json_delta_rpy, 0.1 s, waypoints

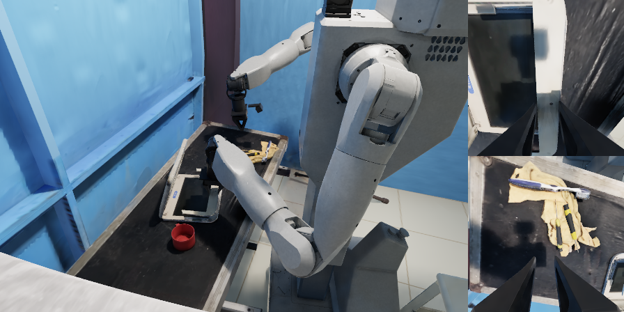R 372 -355 134, -14 -1 -99, -5 100 0, 28. L 433 12 57, 9 -10 -99, -99 -8 -8, 32. Camera 234 882 824, 11 -82 -56, -99 -14 0

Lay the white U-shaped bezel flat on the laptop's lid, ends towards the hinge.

{"right": {"position": {"x": 0.6, "y": -0.1, "z": 0.7}, "rotation": {"roll": 0.5, "pitch": 0.1, "yaw": 0.0}, "grip": 0.32}, "left": {"position": {"x": -8.7, "y": -13.4, "z": -5.8}, "rotation": {"roll": -0.9, "pitch": 1.6, "yaw": -1.0}, "grip": 0.00}}
